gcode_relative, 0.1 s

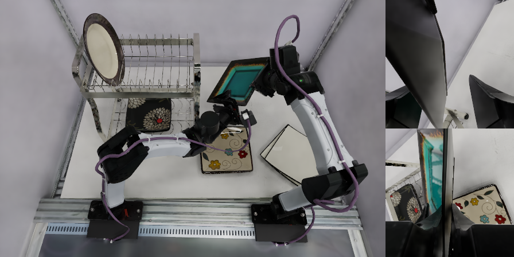R 371 -189 326, 74 10 -67, -32 -82 -47, 8. L 358 -123 257, 77 -64 4, -36 -49 -80, 60. Camera -176 8 968, 50 2 -87, 2 -100 0

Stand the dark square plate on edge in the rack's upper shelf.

T1 G91 G1 X0.0 Y0.0 Z0.0 A0.0 B0.0 C0.0 S0.0
T2 G91 G1 X-0.3 Y0.3 Z-0.2
